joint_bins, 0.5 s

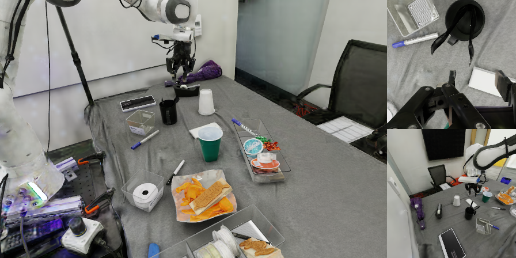R joints 1 30 18 -91 -7 107 99, 600 180 236, -23 -3 -97, 96 18 -23, 50. Camera 227 -704 632, 36 74 -57, 88 -47 -5

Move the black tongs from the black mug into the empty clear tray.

129 131 126 124 129 137 141 151
